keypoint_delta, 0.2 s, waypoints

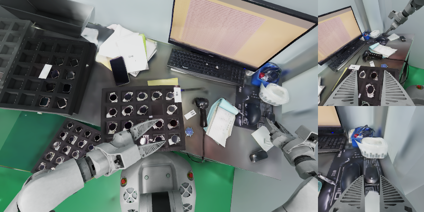R 597 654 128, 26 67 70, 94 0 -35, 40. L 23 513 60, 73 53 42, 32 28 -90, 71. Base. Head -16 52. Camera 705, 5 95 30, 100 -5 0

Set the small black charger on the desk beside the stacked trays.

R499499501505500499495500503 L500500500499499504501501496 B500500500 E500500
